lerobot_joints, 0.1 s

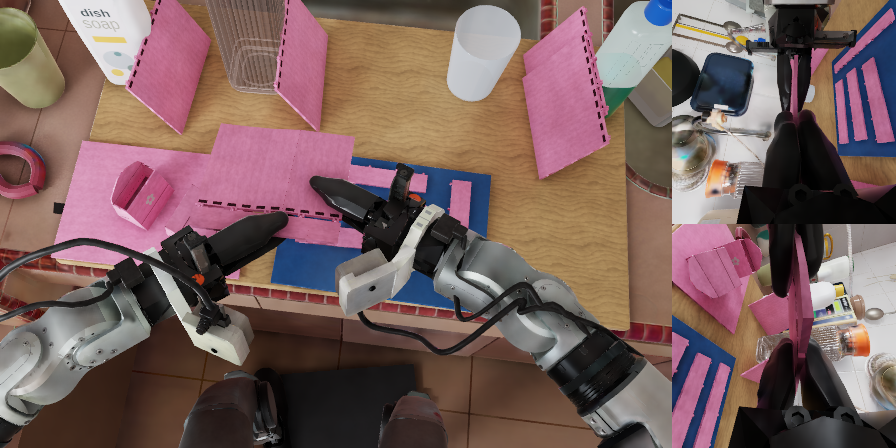R joints -20 -55 31 -14 -20 -17 8, 313 -54 151, 61 78 -12, 27 -7 96, 3. L joints -26 55 -40 -24 21 -10 -11, 277 -8 162, 48 -87 -13, -27 -1 -96, 2. Camera 91 -47 698, 32 -3 -95, -9 -100 0
{"right_j1.pos": -19.5, "right_j2.pos": -55.5, "right_j3.pos": 31.2, "right_j4.pos": -13.6, "right_j5.pos": -20.1, "right_j6.pos": -17.4, "right_j7.pos": 7.7, "right_grip.pos": 3, "left_j1.pos": -26.0, "left_j2.pos": 55.3, "left_j3.pos": -39.9, "left_j4.pos": -24.4, "left_j5.pos": 20.8, "left_j6.pos": -10.0, "left_j7.pos": -11.4, "left_grip.pos": 3}

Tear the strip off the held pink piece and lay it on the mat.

{"right_j1.pos": -19.3, "right_j2.pos": -55.5, "right_j3.pos": 31.1, "right_j4.pos": -14.1, "right_j5.pos": -19.9, "right_j6.pos": -15.7, "right_j7.pos": 7.7, "right_grip.pos": 0, "left_j1.pos": -21.7, "left_j2.pos": 61.0, "left_j3.pos": -36.9, "left_j4.pos": -27.7, "left_j5.pos": 18.9, "left_j6.pos": -12.6, "left_j7.pos": -9.8, "left_grip.pos": 0}
